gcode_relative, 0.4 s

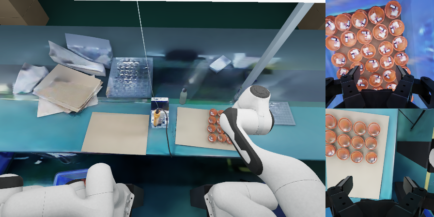R 325 -306 304, -2 2 -100, -100 0 2, 85. L -15 606 -180, -1 -2 -100, -9 -100 2, 62. Camera -13 33 1141, 47 1 -88, 1 -100 0

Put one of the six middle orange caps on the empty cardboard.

T2 G91 G1 X1.6 Y-15.7 Z-42.6 A-0.2 B-0.2 C-10.1 S62.0
